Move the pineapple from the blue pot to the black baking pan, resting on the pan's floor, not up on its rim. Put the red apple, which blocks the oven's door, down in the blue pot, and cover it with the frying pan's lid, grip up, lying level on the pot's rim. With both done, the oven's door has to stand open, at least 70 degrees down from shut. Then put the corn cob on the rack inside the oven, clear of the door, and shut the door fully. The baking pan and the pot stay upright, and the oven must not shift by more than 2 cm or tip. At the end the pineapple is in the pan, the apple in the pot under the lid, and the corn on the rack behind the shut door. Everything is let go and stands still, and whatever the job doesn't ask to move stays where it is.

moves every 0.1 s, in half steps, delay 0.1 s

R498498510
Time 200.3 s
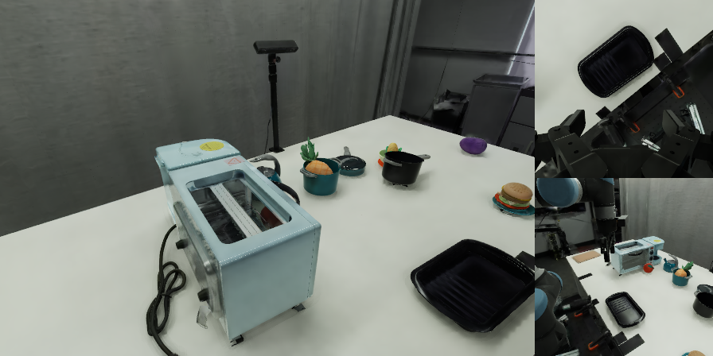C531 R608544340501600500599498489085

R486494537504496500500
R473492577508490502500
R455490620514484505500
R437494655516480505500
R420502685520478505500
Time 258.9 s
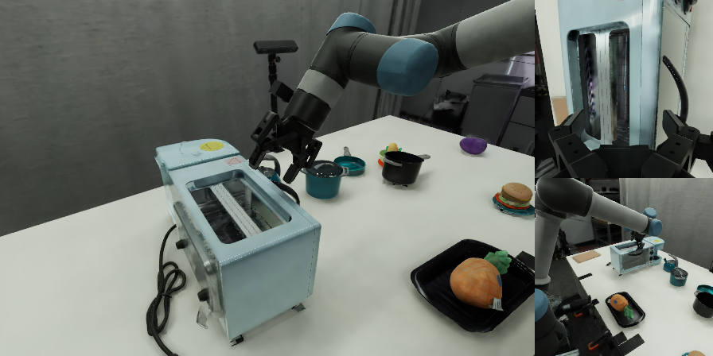C531 R499571369449581471570559541085

R494526494
R494526496
R506522502496502502500
R518514511494502506500
R529508515494500510500
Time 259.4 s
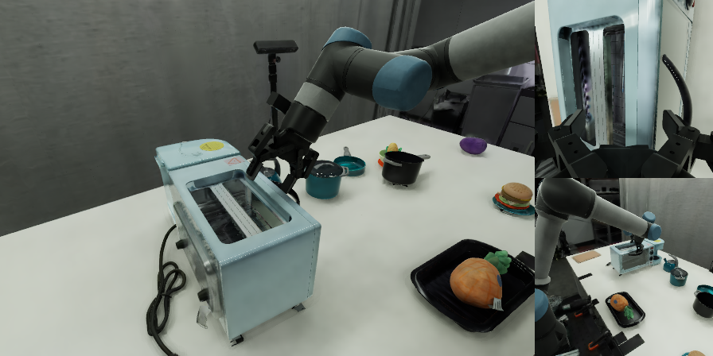C531 R499576369448580470570560540085

R529504517496500510500
R523502513496500508500
R523502515496502508500
R525504515496500508500
R529508517494500510500
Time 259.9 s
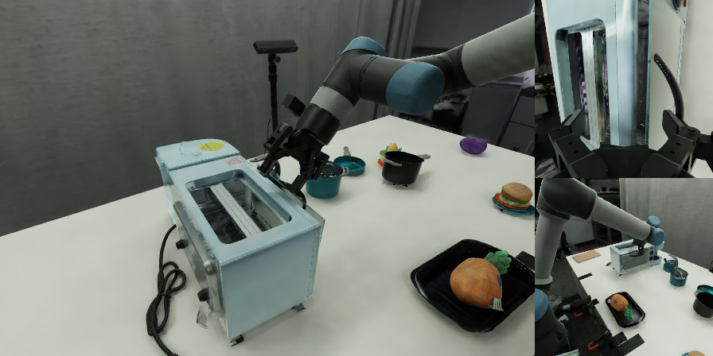C531 R504577372442575467565566537085

R529506517494500510500
R523506513496500508500
R523510513496500506500
R523512513496500506500
R527514515496502506500
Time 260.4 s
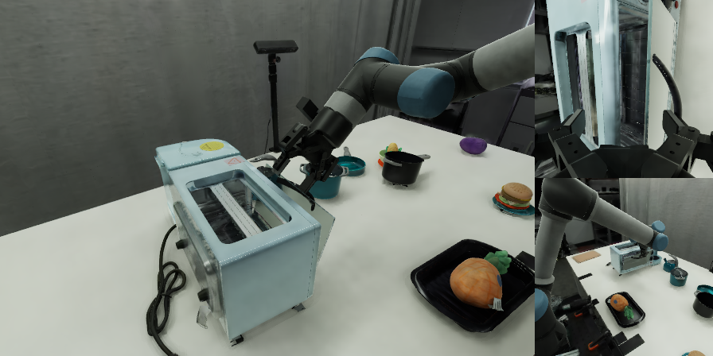C531 R509578375438570465561572535085

R529516515496502506500
R522512511
R520514511
R520520511
R525524515
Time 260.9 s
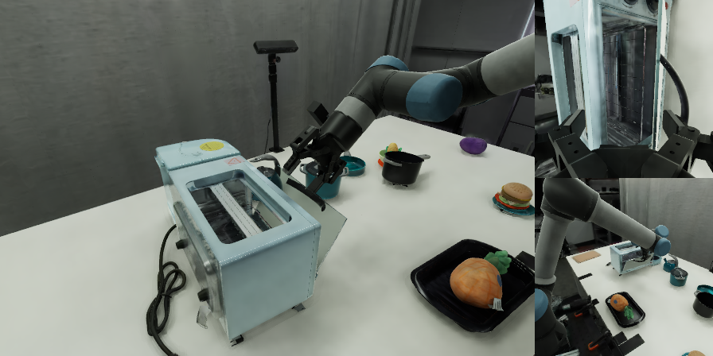C531 R514580377435567464558574533085

R525526515
R523528513
R523530513
R521530513
R521530513
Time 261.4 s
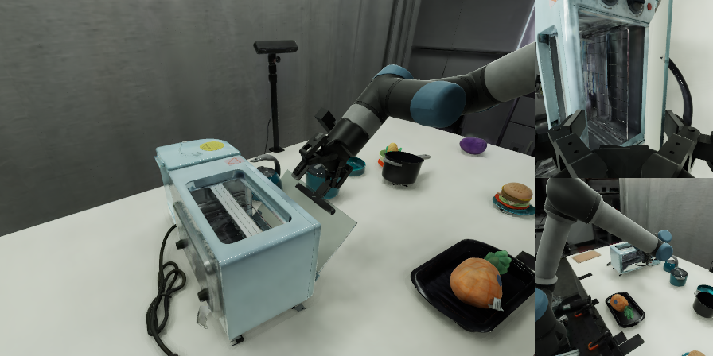C531 R519585380435567464558574533085

R516522509
R514524507
R514526507
R518534509
R518534511
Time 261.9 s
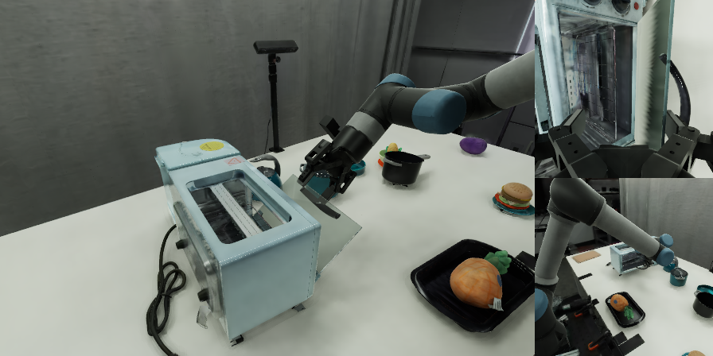C531 R522590382435567464558574533085

R512524509
R510526506
R510528506
R514536507
R514536507
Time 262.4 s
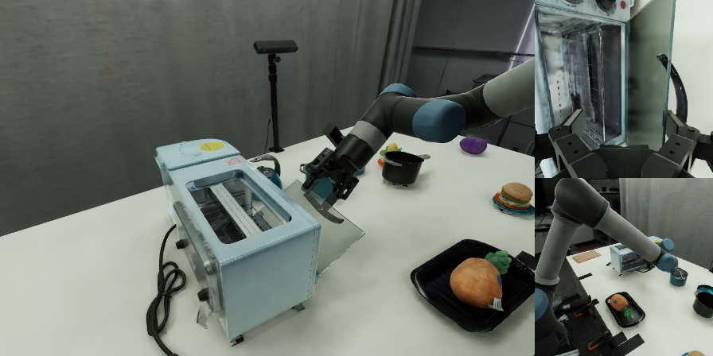C531 R524596383435567464558574533085

R510526504
R506526504
R506530504
R508538504
R508538504
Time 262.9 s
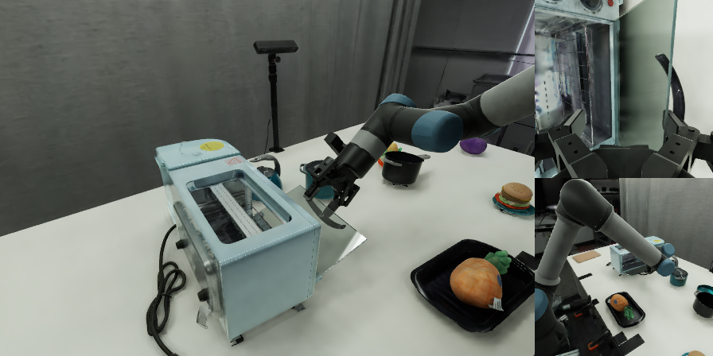C531 R526601384435567464558574533085

R506526502
R504528502
R502530502
R502538502
R502538500
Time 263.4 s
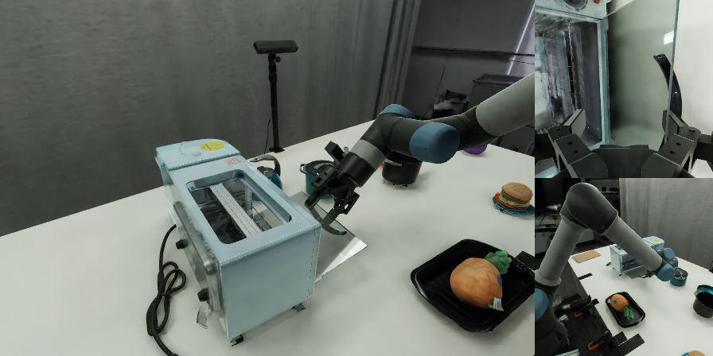C531 R526608384435567464558574533085

R502526500
R510506504
R516486509
R521478513
R514484509
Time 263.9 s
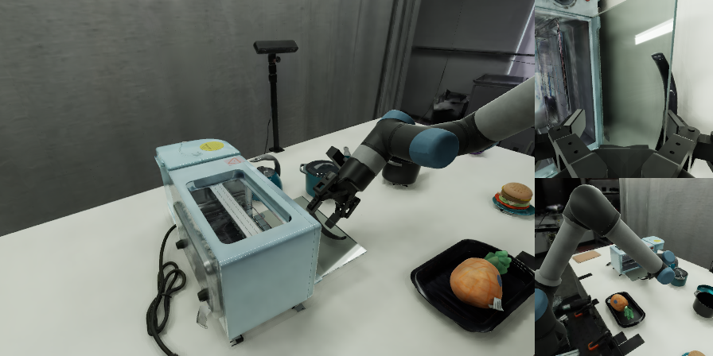C531 R528610385435567463558574532085

R512480509
R508472508
R512464511
R508472508
R504472508
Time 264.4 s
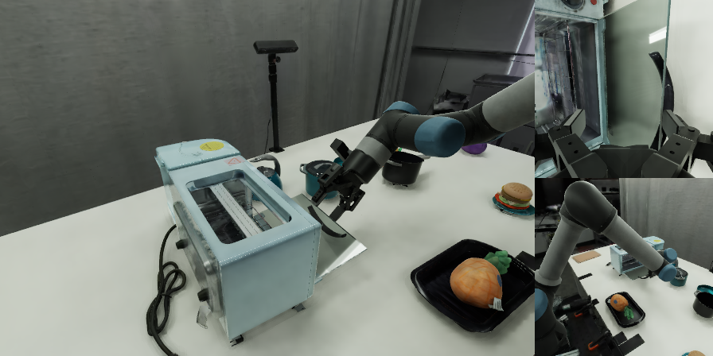C531 R530605386435567463559574532085

R502470506
R502462506
R502472504
R500470506
R500470506
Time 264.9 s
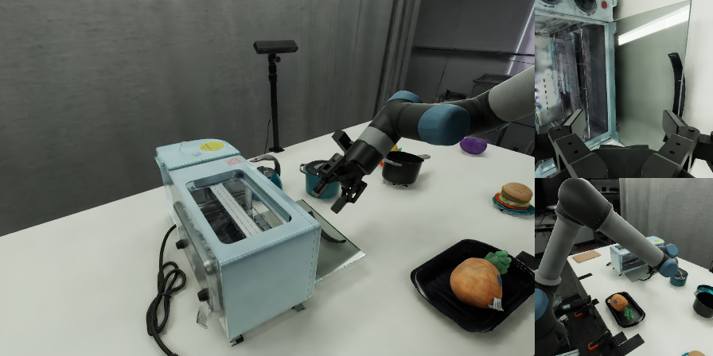C531 R531600386435567463558574532085

R502462506
R502472504
R502470504
R500468504
R500462504
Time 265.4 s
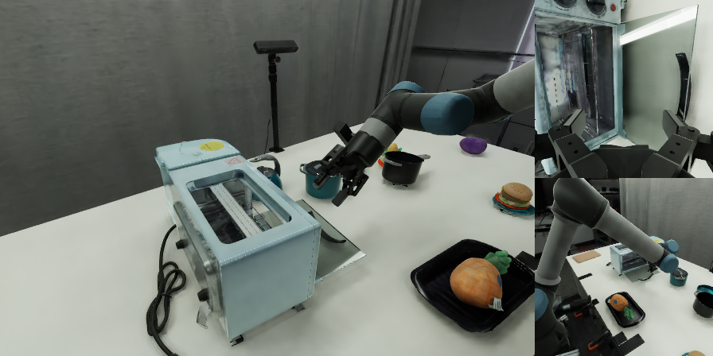C531 R531594386435567463558574532085

R500476504
R500486504
R500494504
R500494504
R500496504
R500496504
R500496504
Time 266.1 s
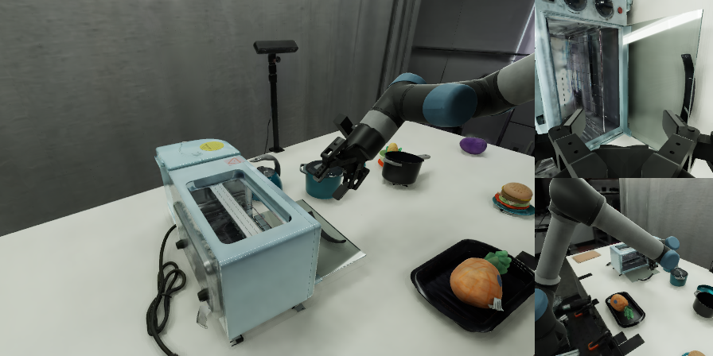C531 R531590386435567463558574532085

R502498502
hold
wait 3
R504502510502500498500
R514508541506498494500
R532514587511498486500
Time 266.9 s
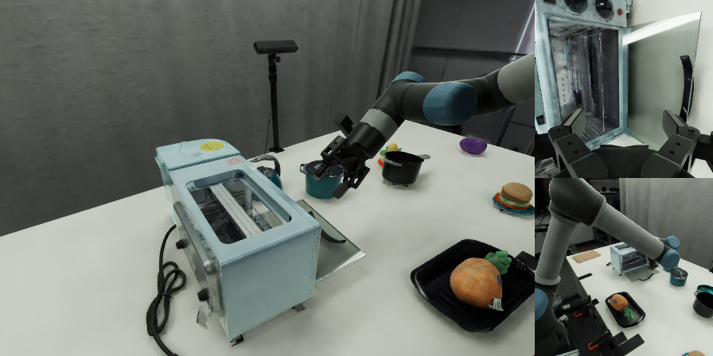C531 R531590388436568464559574533085

R554524633517500481500
R577530668521500473500
R600534691523500469500
R621532708526500463500
R643528712526500461500
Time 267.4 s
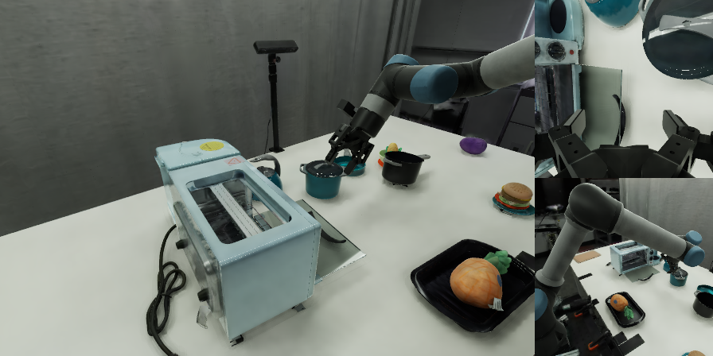C531 R547594421450583475571555544085

R661524709524500457500
R676520696522502457500
R680516676520502457500
R675510652518502461500
R663504627514502465500
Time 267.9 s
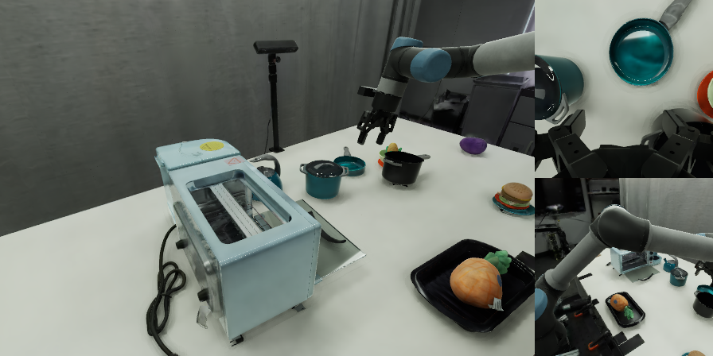C531 R584597466480598493584520550085

R642502598509502470500
R609504569505502476500
R568506539503502484500
R529508515500502492500
R508510504
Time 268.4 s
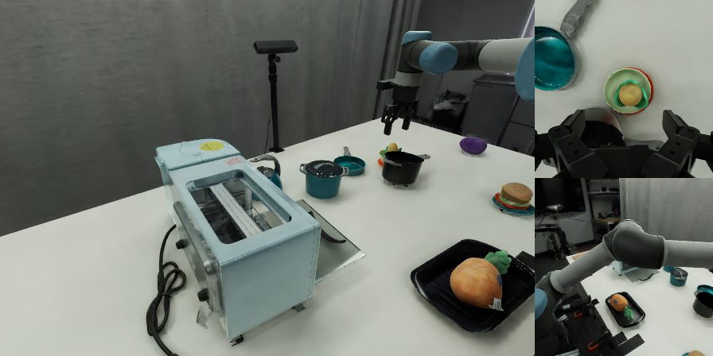C531 R610595484500600500587500550085

R500512500
R500512500
R500510498
R500508500
R500506500
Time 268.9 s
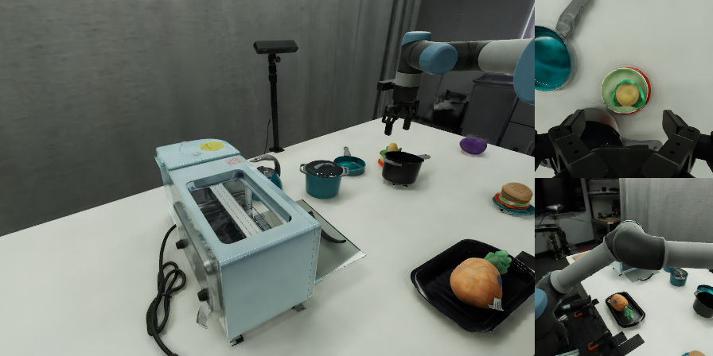C531 R610596484501600500587499550085

R500506500
hold
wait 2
R500512502500490500495
R502524504500480500495
R502532506500472500488
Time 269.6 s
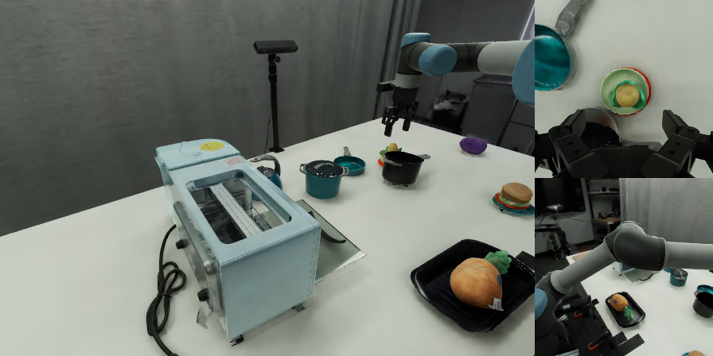C531 R610598485501600500585500552082

R502534506500472500493
R502534506500474500494
R502524504500482500500
R502524502500488500500
R502528500500492500500
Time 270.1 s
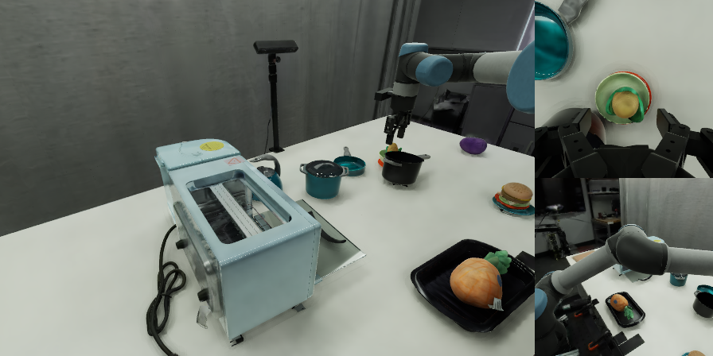C531 R610604486501600500574500567072

R502536502500492500500
R502526502500494500500
R500524500
R500524500
R500526500
